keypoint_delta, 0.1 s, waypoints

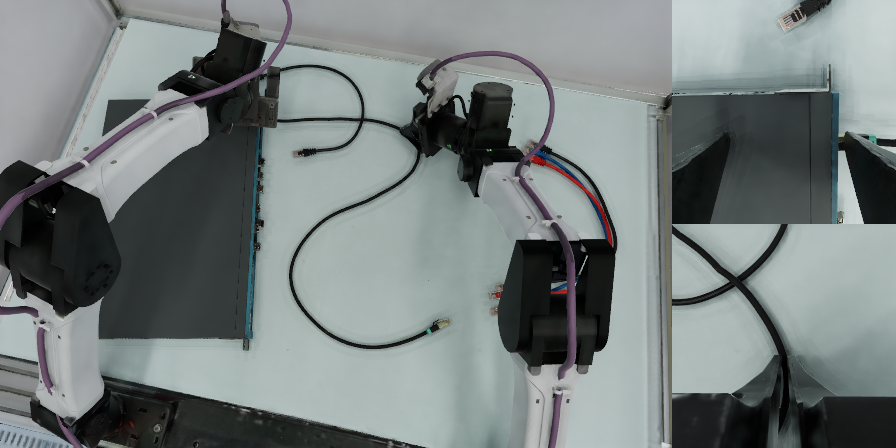R 128 732 423, -64 45 63, 73 9 68, 7. L -186 691 441, -13 75 65, 98 18 -2, 88. Camera 752, -1 95 30, 100 1 0

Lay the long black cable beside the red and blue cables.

R522488504514500515506497504 L487514493485514489488502486
